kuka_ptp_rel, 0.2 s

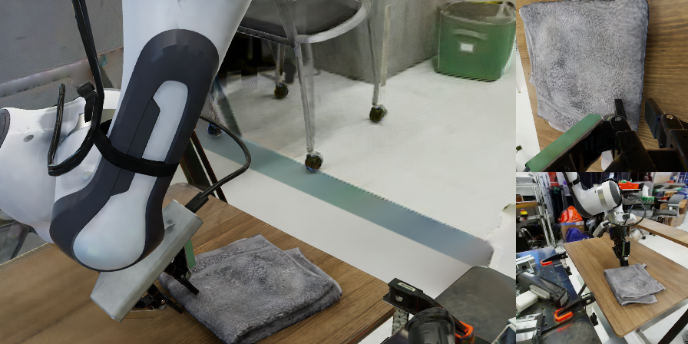R joints 18 48 -5 -102 -40 127 52, 576 28 30, -8 -59 -80, 9 80 -60, 25. Camera -50 534 630, 62 -63 -47, -72 -70 0

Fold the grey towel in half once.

PTP_REL {A1 -0.03, A2 0.11, A3 -0.09, A4 -0.02, A5 -0.13, A6 0.24, A7 0.11}
GRIP(22.4)
